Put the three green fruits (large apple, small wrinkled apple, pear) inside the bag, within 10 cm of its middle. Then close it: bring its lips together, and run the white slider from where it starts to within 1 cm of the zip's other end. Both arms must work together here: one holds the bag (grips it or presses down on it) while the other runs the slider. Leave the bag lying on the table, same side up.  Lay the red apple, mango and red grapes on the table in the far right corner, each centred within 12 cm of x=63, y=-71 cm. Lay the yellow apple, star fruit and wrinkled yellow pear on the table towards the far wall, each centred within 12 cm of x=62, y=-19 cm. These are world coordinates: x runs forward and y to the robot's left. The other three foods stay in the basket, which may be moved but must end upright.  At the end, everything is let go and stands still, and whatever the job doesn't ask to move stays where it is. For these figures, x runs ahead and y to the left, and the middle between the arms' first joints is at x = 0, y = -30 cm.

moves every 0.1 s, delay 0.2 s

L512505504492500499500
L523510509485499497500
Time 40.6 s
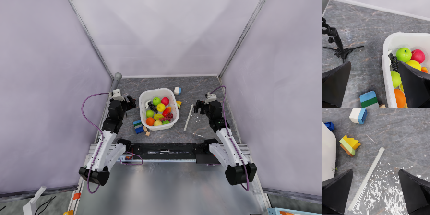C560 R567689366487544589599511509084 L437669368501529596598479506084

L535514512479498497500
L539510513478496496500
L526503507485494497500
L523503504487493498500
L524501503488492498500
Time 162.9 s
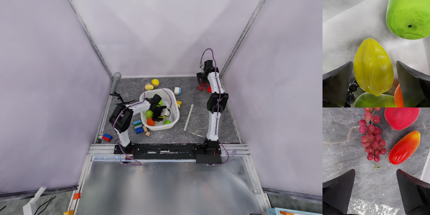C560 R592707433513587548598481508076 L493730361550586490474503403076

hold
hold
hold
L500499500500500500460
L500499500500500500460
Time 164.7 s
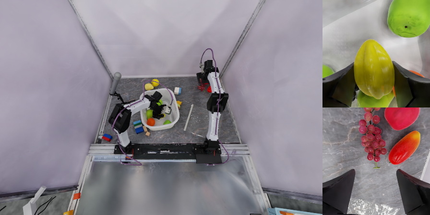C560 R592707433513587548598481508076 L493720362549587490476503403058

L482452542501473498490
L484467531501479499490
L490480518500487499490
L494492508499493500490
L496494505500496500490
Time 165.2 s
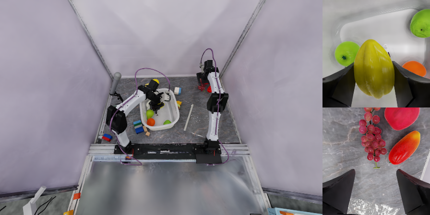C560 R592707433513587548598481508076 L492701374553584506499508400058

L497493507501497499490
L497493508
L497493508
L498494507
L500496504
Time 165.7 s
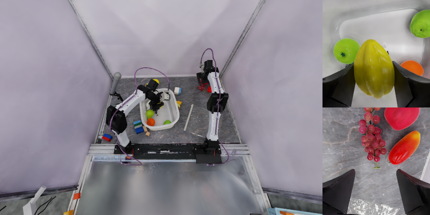C560 R592707433513587548598481508076 L491700374552585507503506400058

L501498501
hold
hold
hold
hold
hold
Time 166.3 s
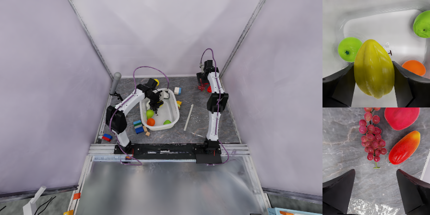C560 R592707433513587548598481508076 L490699376553584509504507400058

L499492508497497494490
L498484516495493487490
L497477526494488481490
L497476529494486478490
L502476531497486476490
L506474534499486475490
L506473537503485475490
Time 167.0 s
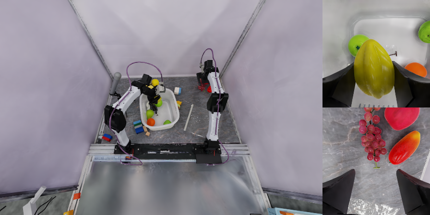C560 R592707433513587548598481508076 L486693384562577513519502402058

L505472538505484475490
L504472538507484475490
L502472534508484476490
L501465531510484476490
L500457529513484476490
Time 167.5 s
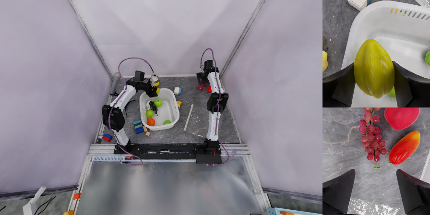C560 R592707433513587548598481508076 L485687398574560530540496408058

L500450525515484475490
L499448523516485474490
L498449522515484474490
L496450524513484474490
L496454529509482474490
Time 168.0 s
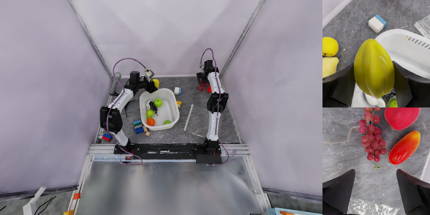C560 R592707433513587548598481508076 L484679407578538550557491418058

L495458533506481475490
L498472540500481478490
L500490546493481481490
L501499540492485487490
L503507538490487491490
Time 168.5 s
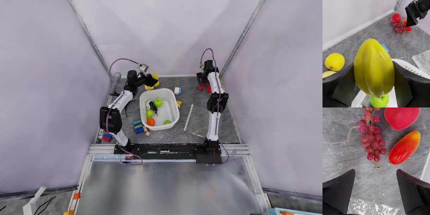C560 R592707433513587548598481508076 L484667417573516566568477430058

L505509535490488495490
L506508533490489497490
L508523531487489500490
L511536525483490502490
L513537521484492503490
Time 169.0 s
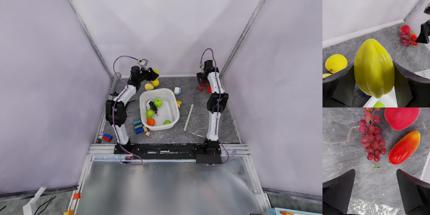C560 R592707433513586548598481508076 L484671432564520574575462446058

L512541518483492505490
L510543515483493507490
L509538512485493507490
L509542508484494509490
L509547504483494510490
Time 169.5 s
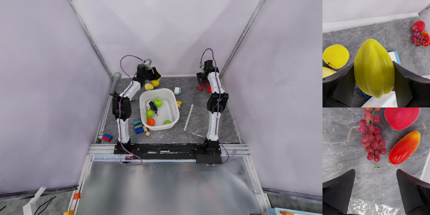C560 R592707433513586548598481508076 L487685441556538573581455461058

L508542502485495510490
L507547499484495511490
L506549496483495512490
L505540496486495510490
L504544492486495512490
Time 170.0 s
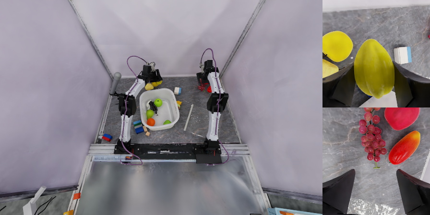C560 R592707433513586548598481508076 L490701443547558567587458475058

L503547488485495513490
L503536491489496511490
L503539489489496512490
L501541486488496514490
L503531494493496512490
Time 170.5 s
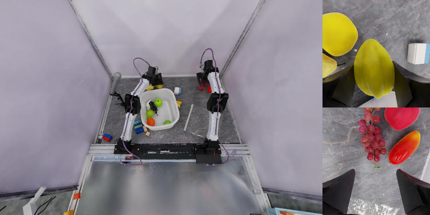C560 R592707433513586548598481508076 L491715442536573557593465486058

L506524499498497510490
L504523498499498507490
L503520499501498505490
L503514502502499503516
L503512502502499503516
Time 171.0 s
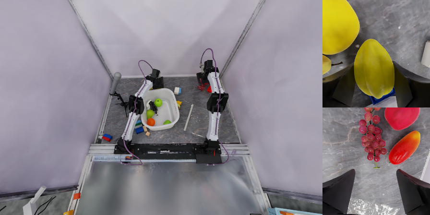C560 R592707433513586548598481508076 L492725440527581552596474491058

L504504503503499502515
L505502503503500501500
L505502503503500501500
L505503502
L505503501
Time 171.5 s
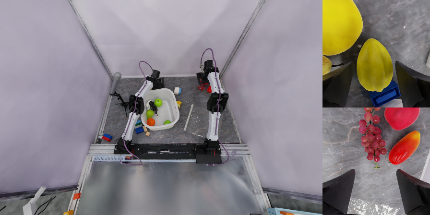C560 R592707433513586548598481508076 L491728440525582552597475492072

L504503500
L502498501
L498485498
L494474494
L492460488
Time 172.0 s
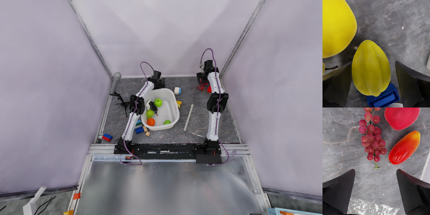C560 R592707433513586548598481508076 L493730440525581553597477491072

L491441485
L490421483
L489413481
L490433484
L492455487
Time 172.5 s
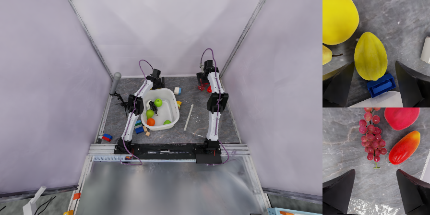C560 R592707433513586548598481508076 L492720437524581553597477491072

L493477488
L493487490
L495486493
L496484495
L497483496
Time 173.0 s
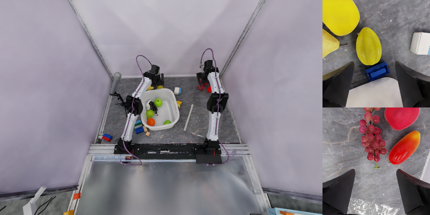C560 R592707433513586548598481508076 L491710434524581553597477491072

L498483499
L498485500
L499488502
L499494502
L500501502
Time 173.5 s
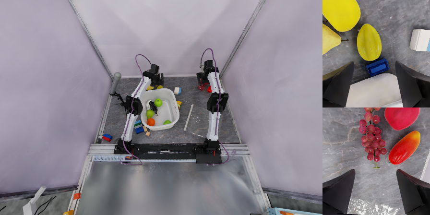C560 R592707433513586548598481508076 L490707433524581553597477491072

L500507501
L500507500
L500507500
L500507500
L500507500
L500507500
L500507500
L500507500
L500507500
L500506501
L501504501
L501503501
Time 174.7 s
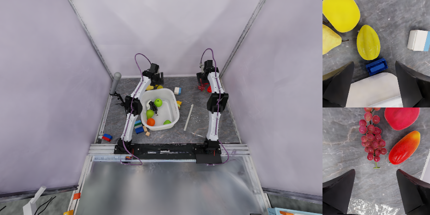C560 R592707433513586548598481508076 L490705433524581554597477491072

L501502501
R495504487498503499500 L499489497502499501500
R490508473496507497500 L496476492503498502500
R485510461495511495500 L495463488505497502500
R487500474500510495500 L495458489506497502500
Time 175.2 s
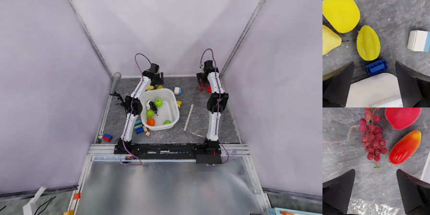C560 R591709431513588546598481508076 L490706433524581554597477491072

R490494478506511494500 L497446481507496501500
R496495476508512493500 L499443474506496501500
R498501465507514491500 L499445466504495501500
R499498477507511492500 L499456471503496501500
R492500482507512493460 L500468464499495501500
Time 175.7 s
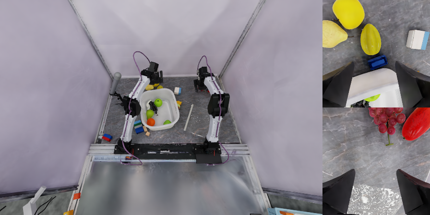C560 R585713415522590539597476501076 L488695430520578559598480493072

R488505483505513493460 L501479457495494501500
R485513473501516493470 L502486448492494501500
R489510478500513494500 L503486457494495501500
R486508482498514494500 L504487457493495500508
R486507483496515494500 L503491457492494500508
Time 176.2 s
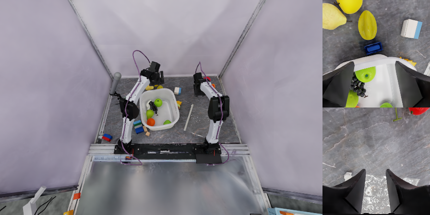C560 R579716405531587538595470491037 L490688417517580557598481498072

R481510480492517493500 L503500449489494500506
R484511484492514493500 L502501455490495501500
R484518482488514491500 L503500454491496500500
R487521477486515490500 L503499455491495500500
R485519477485516488500 L503504449489495501500
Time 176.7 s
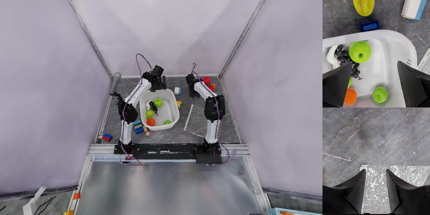C560 R569716401537587532593468480037 L493689403515586549598480503080

R488516479487513489500 L503500458491495501500
R492514474487512487500 L504502457491496501500
R497514470486512485500 L503505455490495501500
R498513469486512482500 L503509449488495502500
R500512474487510484500 L503504456490496501500
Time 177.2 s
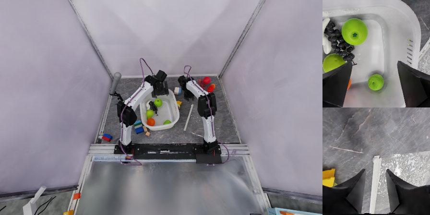C560 R560720398545588518588461473037 L496692390513591540598481509080

R507514473487508484500 L505503455490497501500
R515513472488507484500 L504504453490497500500
R520513473488506483500 L505506447488497501500
R519512477489504485500 L504503454490498500500
R516511480490502486500 L505501455490498500500
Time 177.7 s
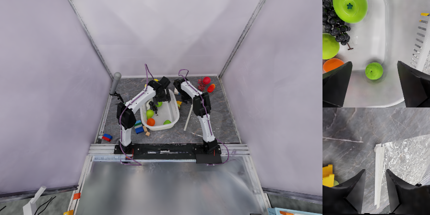C560 R557723392554584505581451469037 L499697376511595530598485514080

R514510484491501488500 L504503453489498500500
R512508486492500489500 L505504447488498500500
R512508487492500490500 L504502453489498500500
R511508487492500490500 L503506455489498501500
R510507489493500492500 L501510459490498501500
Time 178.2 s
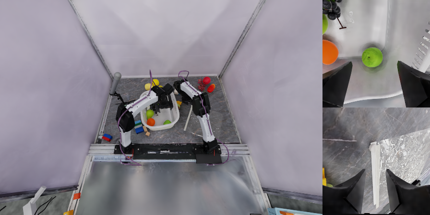C560 R559724389558582502578446468037 L503701362511597520598486516080

R507503492495500494500 L499514460490498502500
R504499495498500497500 L501512463491498501500
R502497498 L503509474494498500500
R500498500 L502507482496498499500
R499498501 L501506487
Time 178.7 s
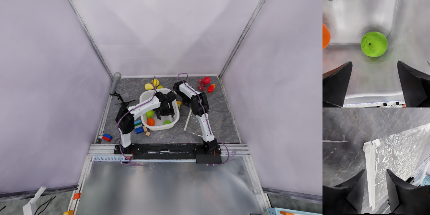C560 R562726386564577496573438472037 L504708349508599510598490518080

R499498501 L500505489
R499498501 L500503490
R499498501 L500503489
R499498501 L499503489
R499498501 L499503489
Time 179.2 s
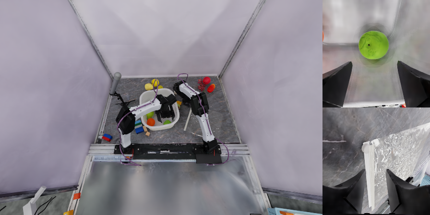C560 R562726386565576496572437472037 L505713347509599509598490520080

R499498501 L499500490
R499499501 L499497491
R499499501 L498495491
R499498502 L497494491
R499498502 L496494490
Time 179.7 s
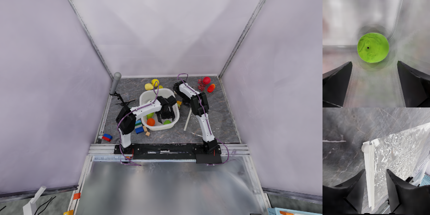C560 R562727386565576496572437472037 L505715347509599509597489520080

R499498502 L497494491
R499498502 L496494491
R499498502 L496497493497500501500
R499498502 L495500495497500502500
R499498502 L496502497498500502500
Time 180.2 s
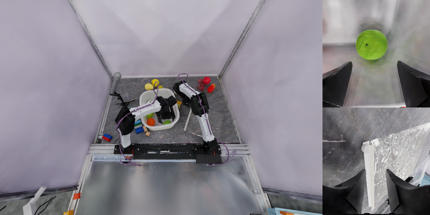C560 R562727386565576496572437472037 L506714345511599509597488519080

R499498502 L497502499
R499499501
hold
hold
hold
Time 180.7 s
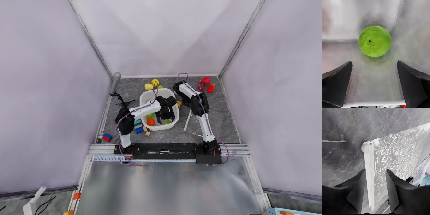C560 R562726386564576496573438471037 L505714344509599507598490520080

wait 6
R501502498 L502514501499500499500
R503504497 L503526502498499499500
R503504497 L504525502
R503504498 L507525504
R503503499 L509524505
